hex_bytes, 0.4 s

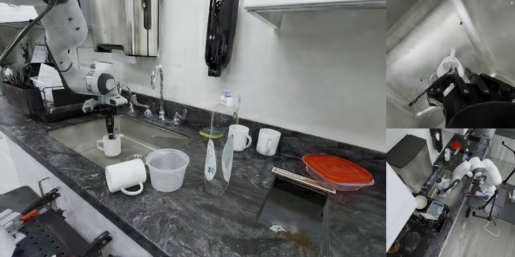R -379 403 874, 0 100 -1, -36 0 93, 26. Camera 490, 3 36 93, 100 -8 0

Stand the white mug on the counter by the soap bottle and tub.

7FD805805800800800B94
